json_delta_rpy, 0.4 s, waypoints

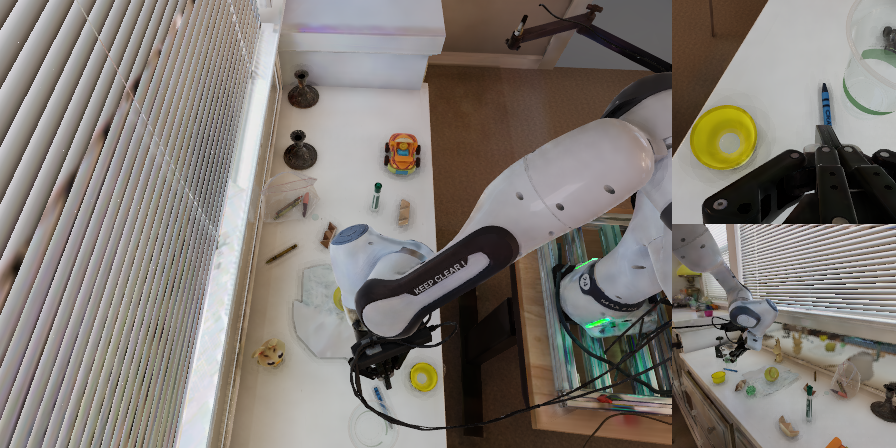R 488 250 71, -28 57 -77, 90 44 0, 0. Camera 580 365 989, 4 -45 -89, -100 -9 0

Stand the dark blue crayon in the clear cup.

{"arm": {"position": {"x": 14.9, "y": 11.7, "z": -37.8}, "rotation": {"roll": 0.3, "pitch": -0.5, "yaw": -0.1}, "grip": 0.25}}
